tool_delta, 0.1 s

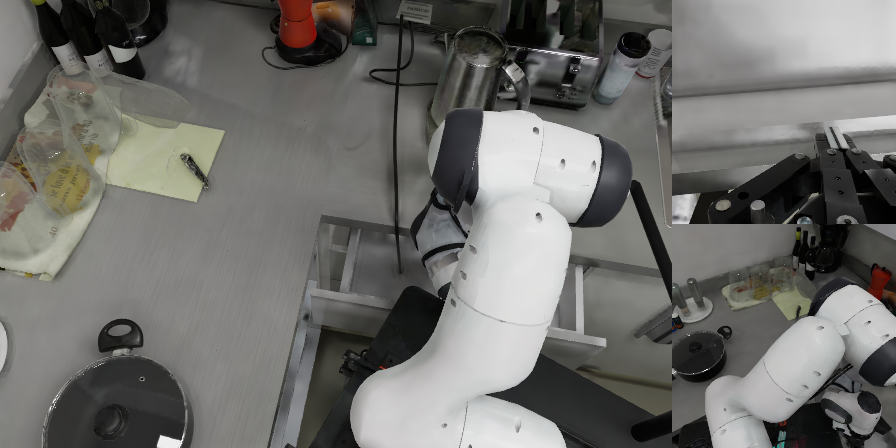R 324 1184 438, 11 99 -2, 96 -11 -25, 0. Camera 1142, 0 87 49, 100 0 0

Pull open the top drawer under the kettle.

R502500502500500500500
